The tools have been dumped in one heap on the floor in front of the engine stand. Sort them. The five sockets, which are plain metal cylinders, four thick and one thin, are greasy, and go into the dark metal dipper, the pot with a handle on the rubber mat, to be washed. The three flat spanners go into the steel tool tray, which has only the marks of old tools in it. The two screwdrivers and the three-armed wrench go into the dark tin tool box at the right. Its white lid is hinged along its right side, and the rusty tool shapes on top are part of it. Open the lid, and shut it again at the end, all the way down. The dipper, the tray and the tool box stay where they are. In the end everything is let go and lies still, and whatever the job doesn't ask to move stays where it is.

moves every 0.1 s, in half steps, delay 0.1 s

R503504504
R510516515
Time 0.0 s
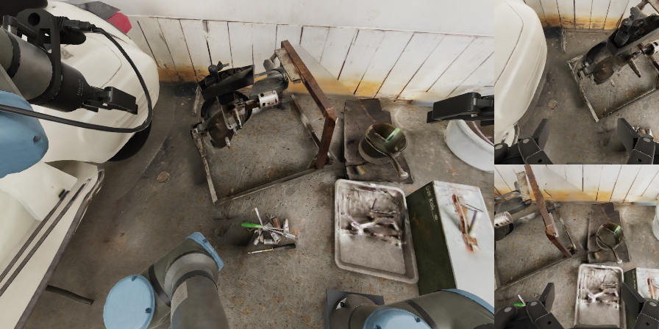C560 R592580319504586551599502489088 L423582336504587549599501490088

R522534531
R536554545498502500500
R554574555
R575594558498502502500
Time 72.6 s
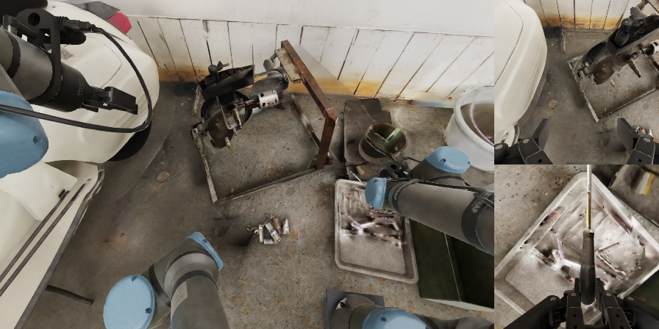C560 R624695314501600498586500551021 L423582336504587549599501490088

R664440411502546502490
R648442401502542502490
R631444395502540500490
R613448398500536500490
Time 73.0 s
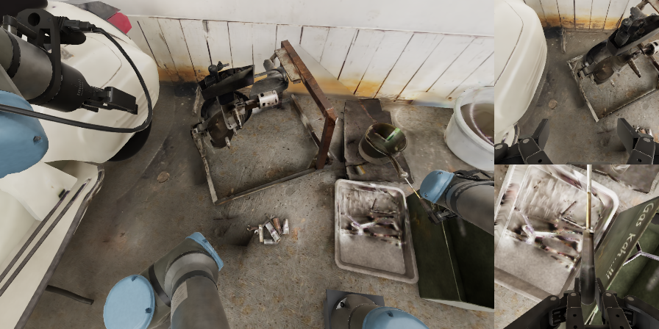C560 R653684298500600499597501525021 L423582336504587549599501490088

R596454402500532500490
R577460413500528500490
R556466426502522498490
R541474444502516498490
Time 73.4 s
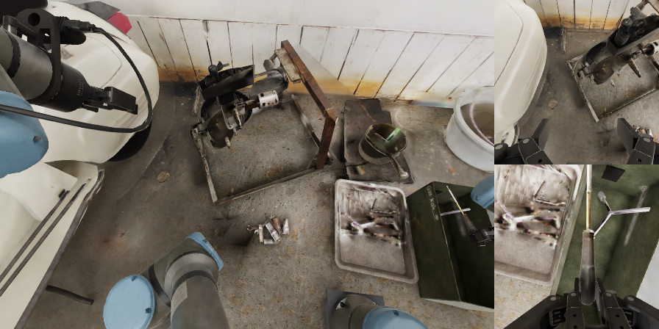C560 R669676281499600499600501505021 L423582336504587549599501490088

R525484464500510500490
R512492486
R504498497
hold
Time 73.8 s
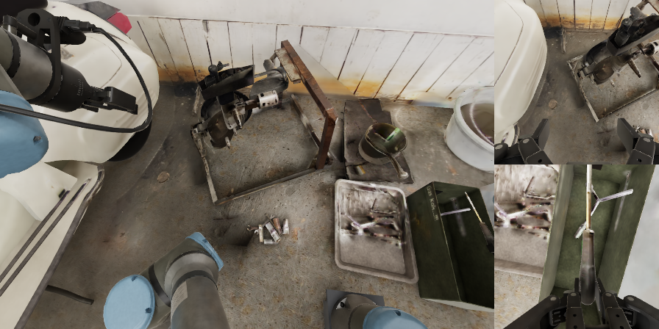C560 R673674274500600500600500499021 L423582336504587549599501490088

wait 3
R499508494
R498518488
R496528484
R496532488
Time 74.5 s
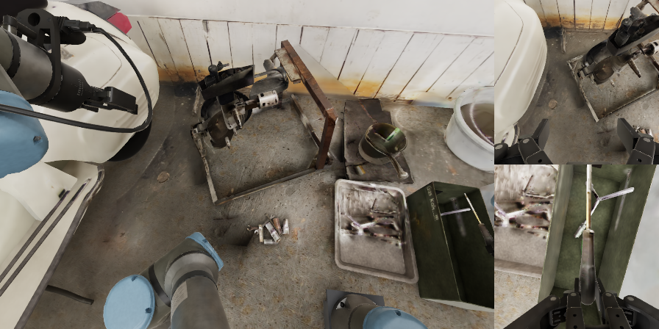C560 R673675273500600500600500499021 L423582336504587549599501490088

R497532492
R499534496
R500534498
R500534498
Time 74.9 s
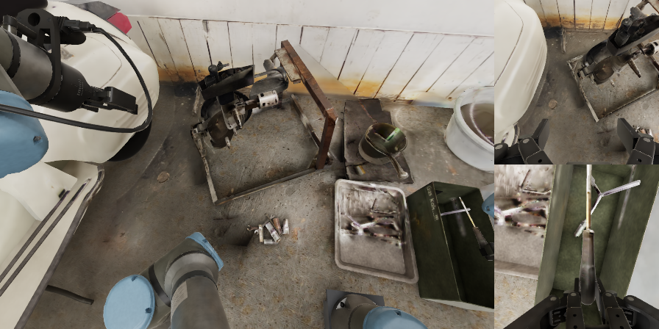C560 R673681273500600500600500499021 L423582336504587549599501490088

R498534498
R498534498
R498534498
R500534498
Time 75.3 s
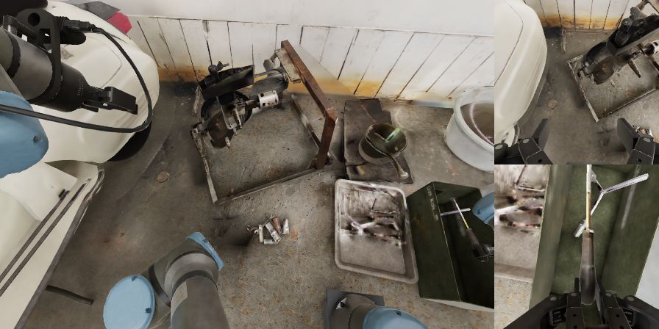C560 R673687273500600500600500499021 L423582336504587549599501490088

R498534498
R498534498
R498532498
R500534498
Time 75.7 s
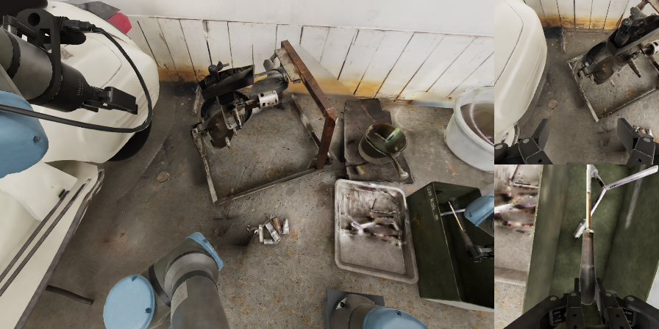C560 R673693273500600500600500499021 L423582336504587549599501490088

R500534498
R498534498
R498532498
R498534498
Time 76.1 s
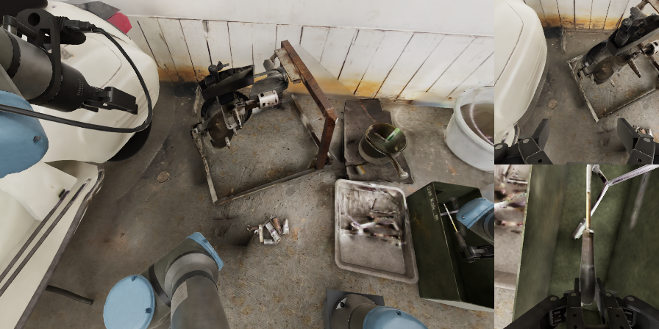C560 R673698273500600500600500499021 L423582336504587549599501490088

R498534498
R498534498
R498532498
R500534498
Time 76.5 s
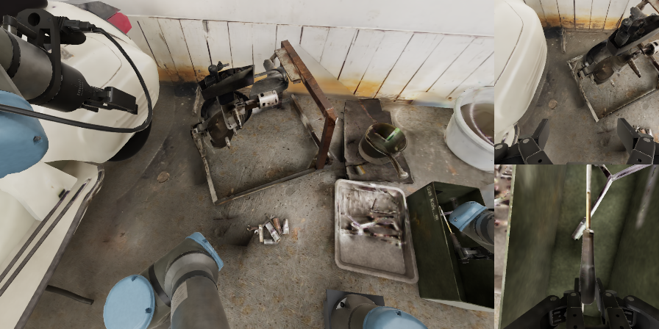C560 R673704273500600500600500499021 L423582336504587549599501490088

R498534498
R498534498
R497534496
R500534498
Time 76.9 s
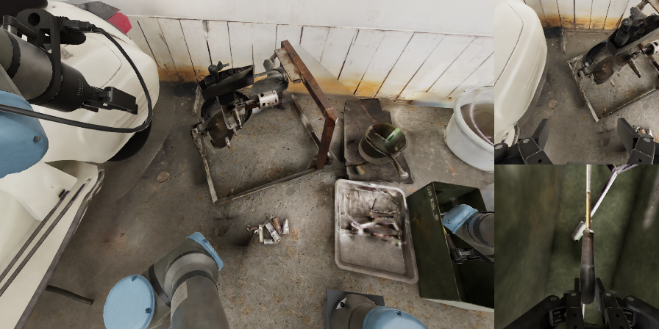C560 R673710273500600500600500499021 L423582336504587549599501490088

R498534498
R500532498
R500532498
R500534498
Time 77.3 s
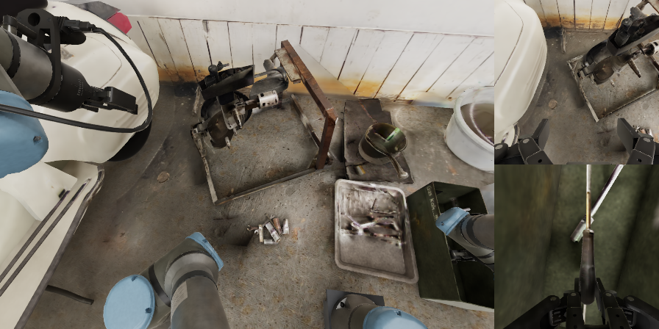C560 R673716272500600500600500499021 L423582336504587549599501490088

R500534498
R500532500
R500526500
R500522500
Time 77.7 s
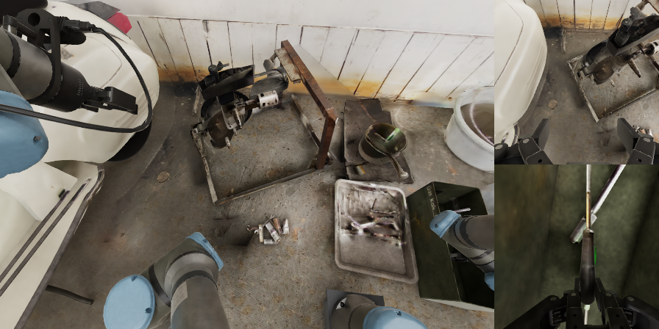C560 R673722272500600500600500499021 L423582336504587549599501490088

R500516500
R500512500
R502506500500500500516
R500502500500500500516
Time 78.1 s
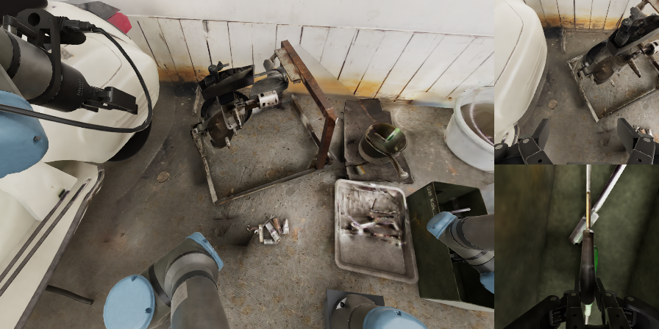C560 R673725272500600500600500499021 L423582336504587549599501490088

R500500500500500500516
R500500500500500500507
R500494500
R500488500
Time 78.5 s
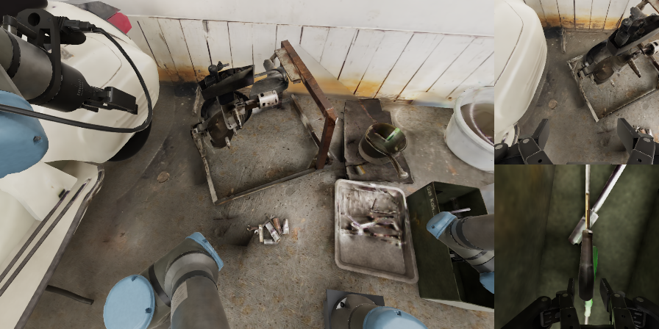C560 R673725272500600500600500499037 L423582336504587549599501490088

R500478500
R500472498
R500468498
R500466498
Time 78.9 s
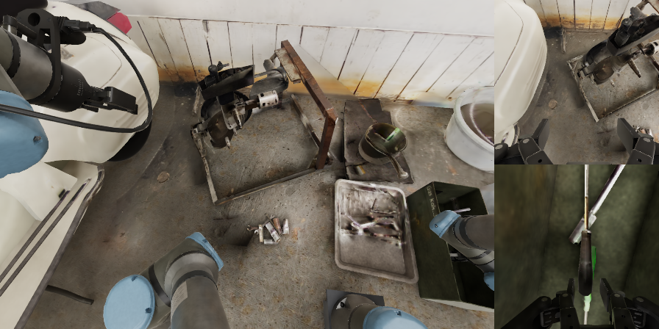C560 R673721272500600500600500499037 L423582336504587549599501490088

R498468498
R498468498
R498468498
R500466500
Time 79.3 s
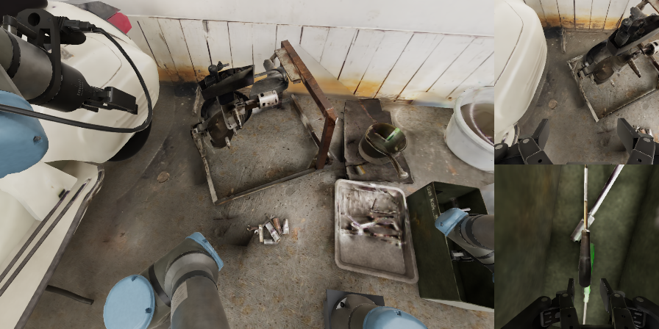C560 R673715272500600500600500499037 L423582336504587549599501490088

R500466500
R500468500
R500468502
R502468502
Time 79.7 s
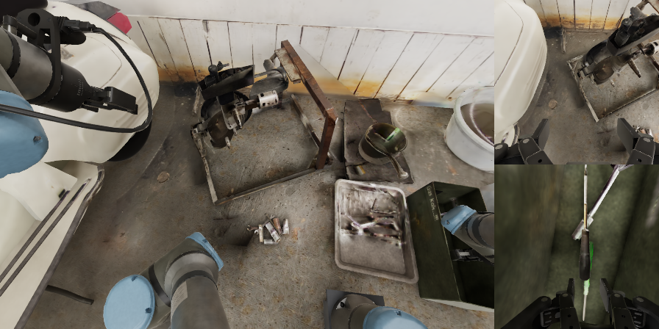C560 R673710272499600500600501499037 L423582336504587549599501490088

R502466502
R502466502
R500466500
R500466500
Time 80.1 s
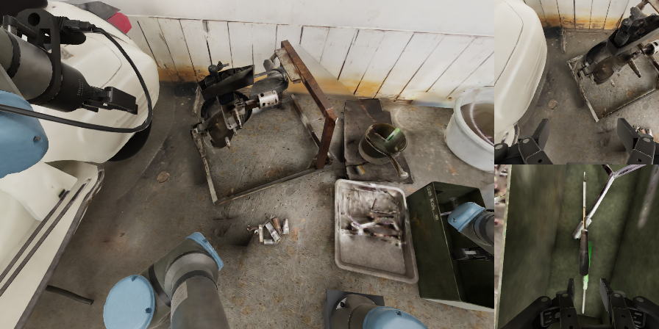C560 R673704272499600500600501499037 L423582336504587549599501490088

R500466500
R502466502
R502466502
R502466502
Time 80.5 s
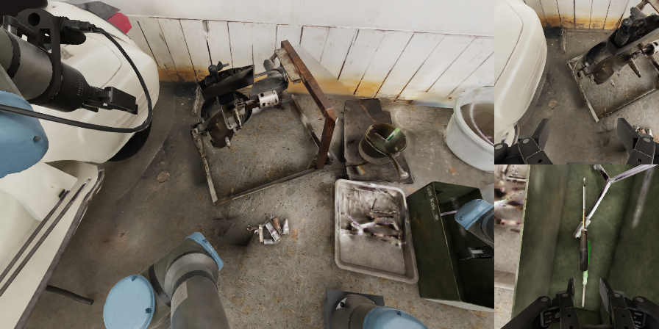C560 R673698272499600500600501499037 L423582336504587549599501490088

R500466500
R500468500
R500468502
R502466502
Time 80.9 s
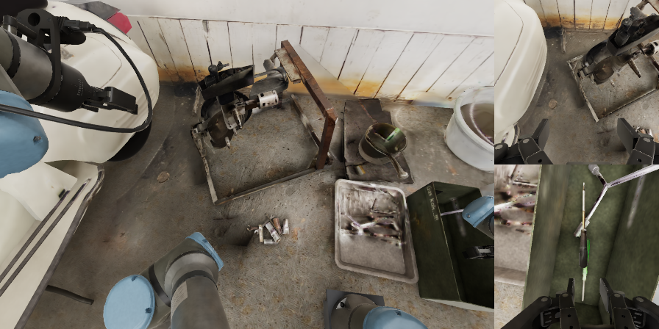C560 R673693272499600500600501499037 L423582336504587549599501490088

R502466502
R502466502
R500468500
R500466500
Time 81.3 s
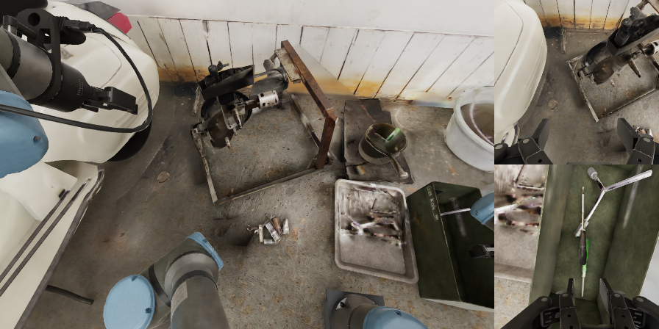C560 R673687272499600500600501499037 L423582336504587549599501490088

R500466500502500500540
R502466502502500500540
R502466502500500500540
R500466500500500498534
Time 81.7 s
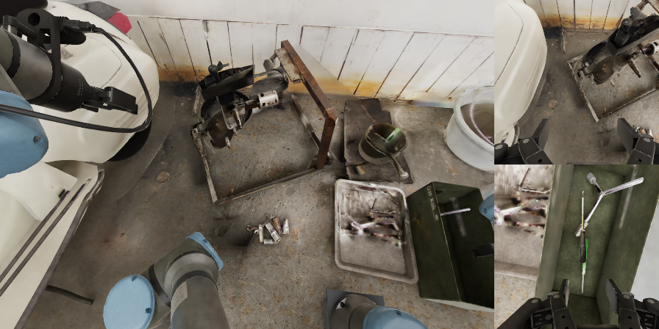C560 R673682272499600500600501499060 L423582336504587549599501490088

R500478500500500498521
R500490500500500500508
hold
hold
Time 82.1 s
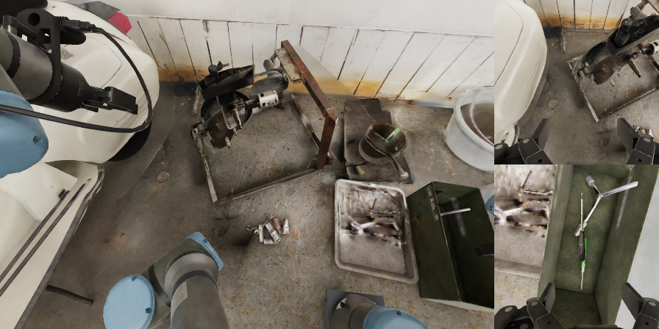C560 R673678272500600500600500499087 L423582336504587549599501490088

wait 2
R497502506500498500500
R487508524500492500500
R471516552500486500500
R450526577500478500500
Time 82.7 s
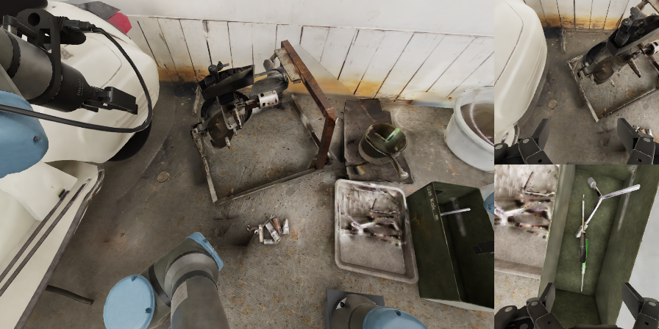C560 R672679275500600500600500502087 L423582336504587549599501490088

R429534599500472500500
R407542616500466500500
R384548625500460502500
R362552628500456502500
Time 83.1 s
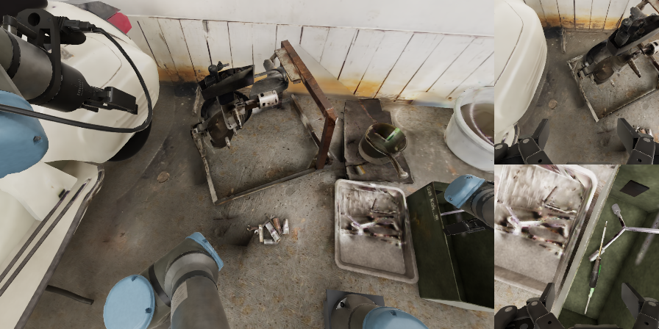C560 R659685293500600500598500519087 L423582336504587549599501490088

R341554625500452502500
R320556615498450500500
R304556601498446500500
R291556581498444500500
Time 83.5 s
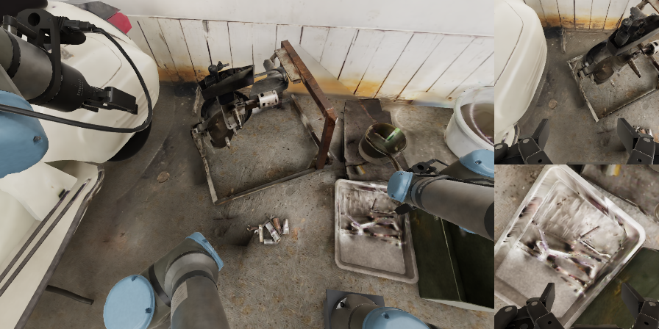C560 R630694315499600500588501548087 L423582336504587549599501490088

R284556560500444502500
R281554536500444502500
R284550511498444500500
R293546490498444500500
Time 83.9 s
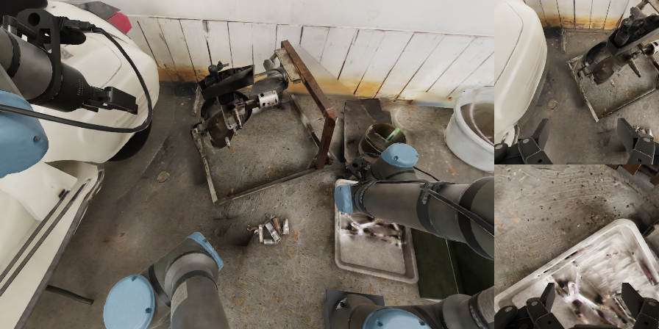C560 R591704325498600499566502575087 L423582336504587549599501490088

R306544472498446500500
R325540457500450500500
R341534445498452500500
R362530438498456500500
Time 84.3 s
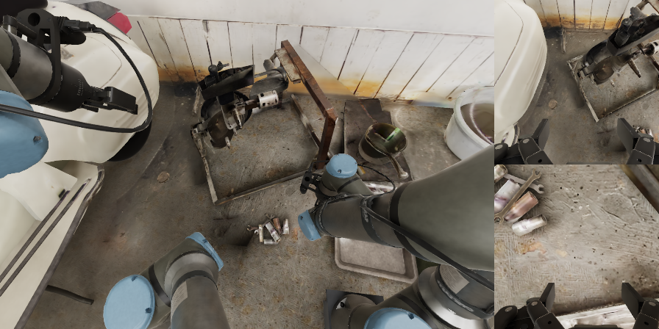C560 R557712320499600498538502593087 L423582336504587549599501490088

R382526437498462500500
R405522442500468500500
R427516449500474500500
R448512461500480500500
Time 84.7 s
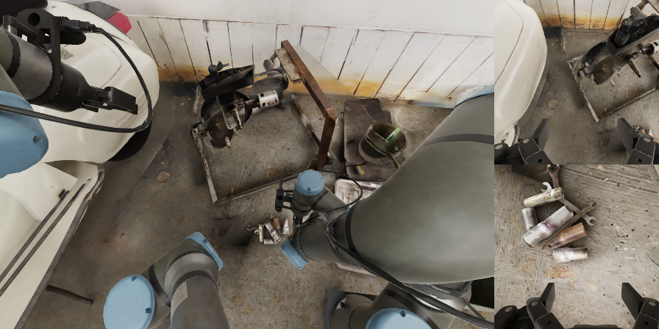C560 R536716310499600497515503599087 L423582336504587549599501490088

R470508474500488500500
R488504487
R497500496
hold
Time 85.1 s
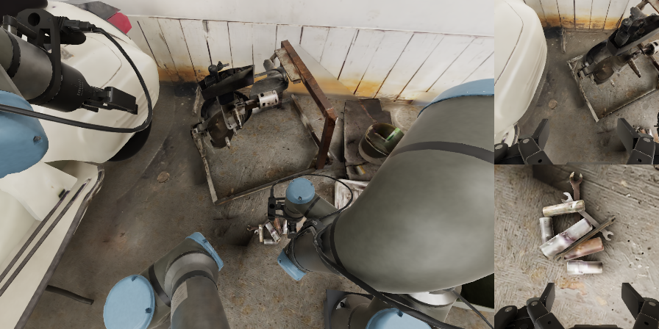C560 R531717306499600497508503600087 L423582336504587549599501490088

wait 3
R500510500
R500522500500498500500
R500532500
R500530500
R500520500
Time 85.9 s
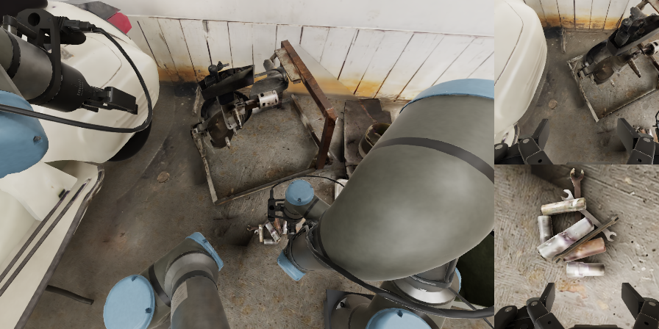C560 R531721306500600497507503600087 L423582336504587549599501490088

R500518500
R500518500
R500520498
R500518498
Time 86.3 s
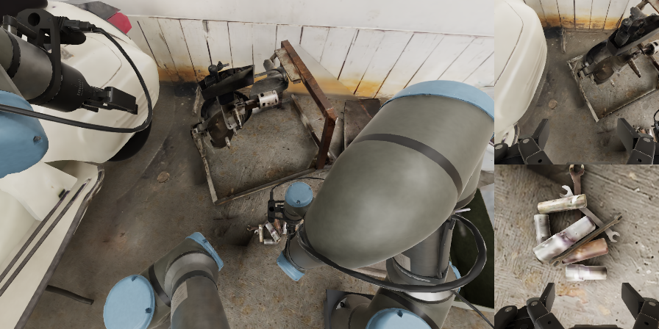C560 R531724305500600497507503600087 L423582336504587549599501490088

R498518500
R500518500
R500514500
R500512500
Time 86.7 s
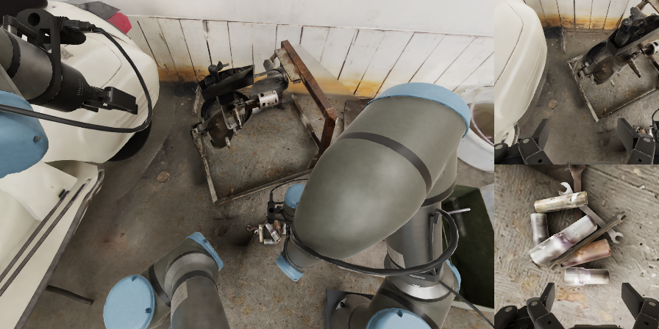C560 R531727305500600497507503600087 L423582336504587549599501490088

R500512500
R500512500
R500512500
R500510500
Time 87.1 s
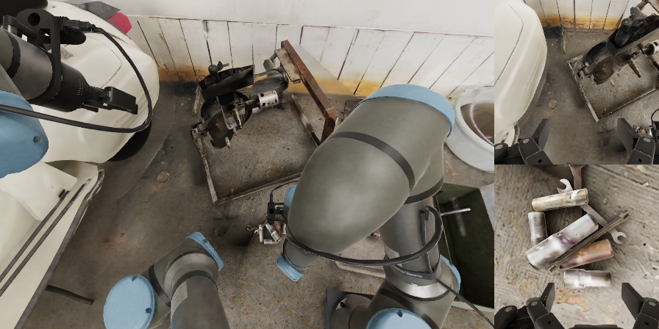C560 R531729305500600497507503600087 L423582336504587549599501490088

R500510500
R500506500
R500506500
R498506500
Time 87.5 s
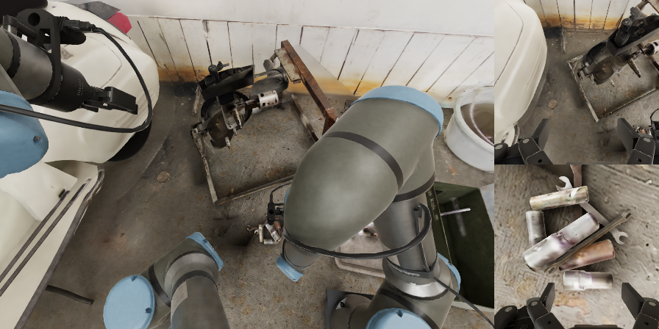C560 R531730305500600497507503600087 L423582336504587549599501490088

R500508500
R500508500
R500506500
R500506500
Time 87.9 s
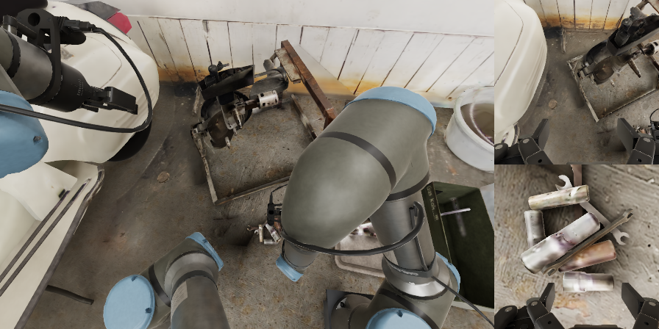C560 R531731305500600497507503600087 L423582336504587549599501490088

R500506500
R500508500
R500506500
R500506500
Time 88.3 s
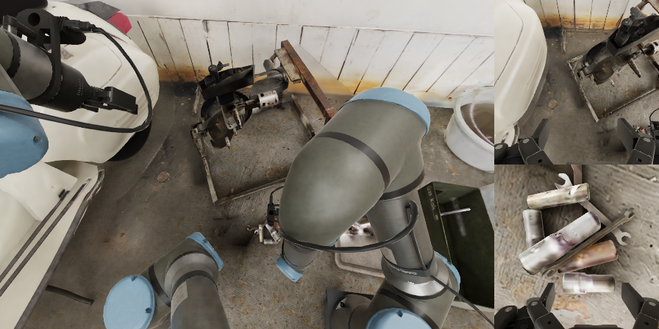C560 R531732305500600497507503600087 L423582336504587549599501490088

R500506500
R500504500
hold
hold
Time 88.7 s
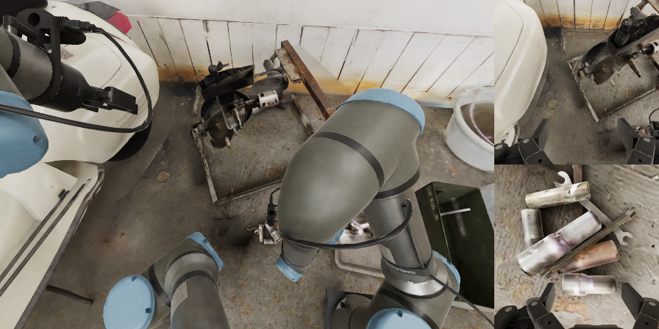C560 R531733305500600497507503600087 L423582336504587549599501490088

hold
R500500500500500500460
R500500500500500500460
R500500500500500500460
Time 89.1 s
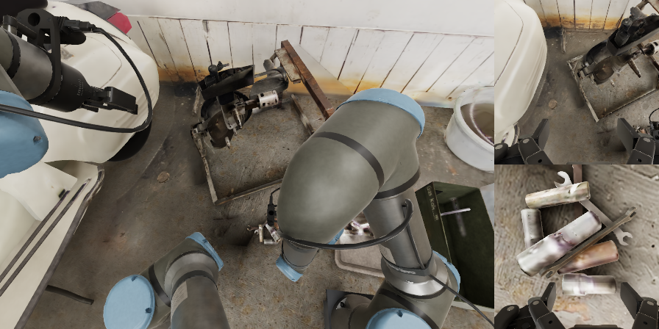C560 R531733305500600497507503600076 L423582336504587549599501490088

R500500500500500500460
R500498500500500500460
R500498500500500500460
R500492500500500500460
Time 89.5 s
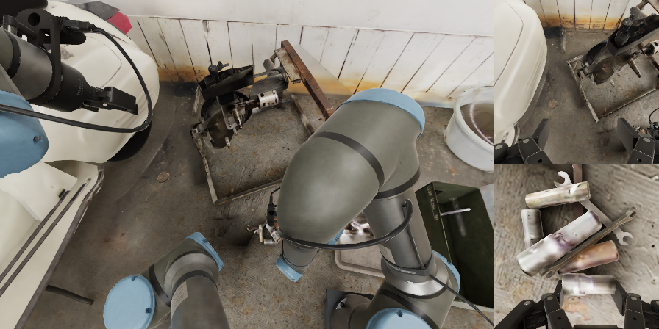C560 R531733305500600497507503600064 L423582336504587549599501490088

R500486500
R500476500
R500470500
R500468500
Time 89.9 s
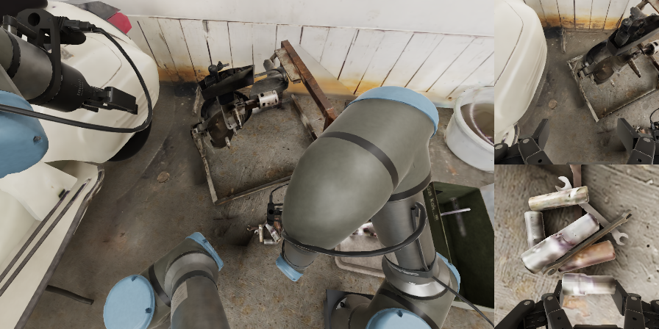C560 R531730305500600497507503600064 L423582336504587549599501490088

R500468500
R502470500
R502470500
R502470500
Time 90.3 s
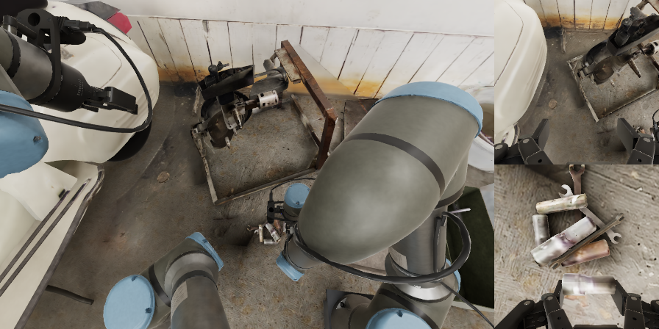C560 R531725305500600497507503600064 L423582336504587549599501490088

R502468500
R502468498
R502470498
R502482500
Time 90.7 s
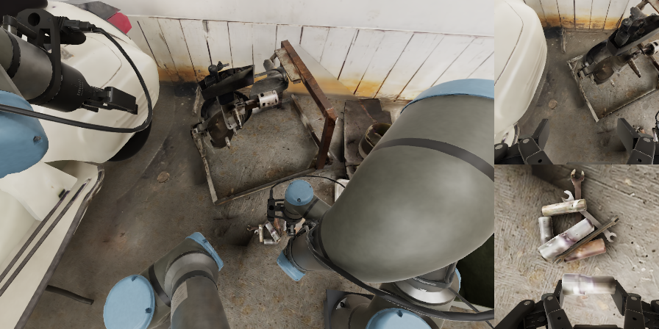C560 R531719305500600497507503600064 L423582336504587549599501490088

R502492500
hold
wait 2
R507496507
R520488526498506502490
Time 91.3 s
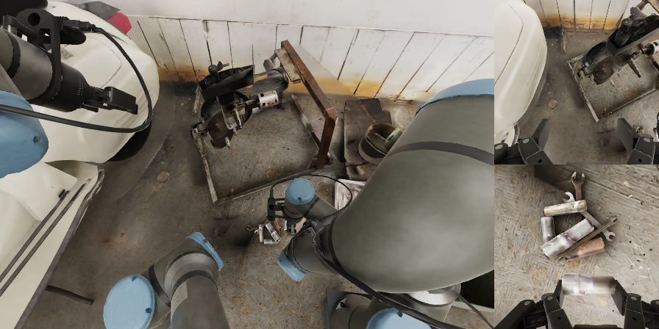C560 R531717305500600497507503600064 L423582336504587549599501490088

R542474555497514506490
R566458582497522510490
R596442598500528512490
R621430603502530514490
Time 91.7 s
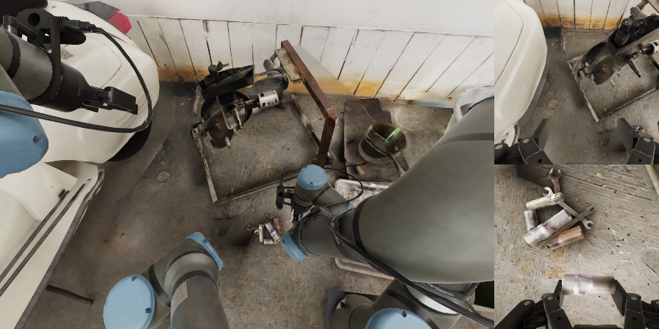C560 R539712315495600496516505599064 L423582336504587549599501490088

R645418599502532514490
R659412587504532514490
R663412569506530511490
R652420546508526511490
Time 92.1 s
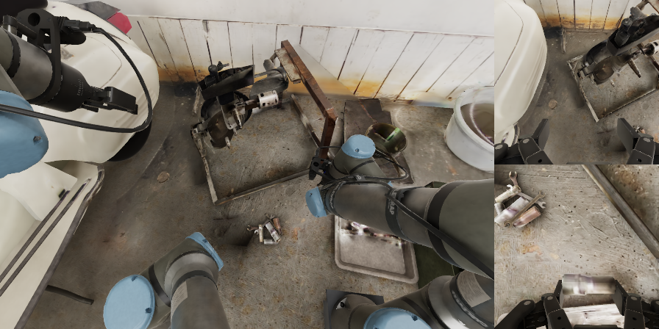C560 R565698332486599499535506594064 L423582336504587549599501490088

R625434527505520509490
R581454515505512505490
R537478507
R508494503
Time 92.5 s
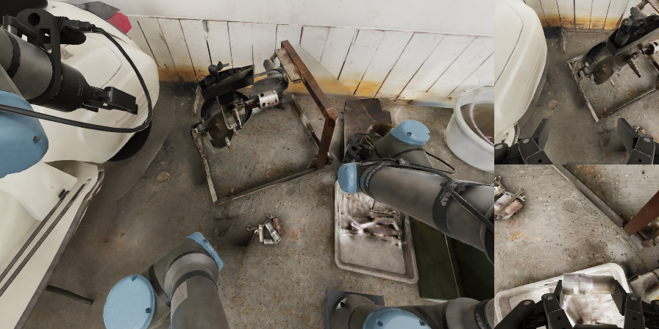C560 R585687337482598504545505589064 L423582336504587549599501490088

hold
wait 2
R503498510
R510496531
R523496562501498504490
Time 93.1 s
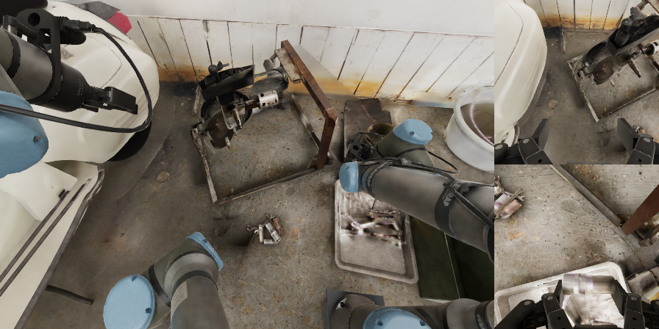C560 R586687338482598505545504589064 L423582336504587549599501490088

R539496592501496506490
R556496617501496508490
R573496633503496506490
R590502641503496508490
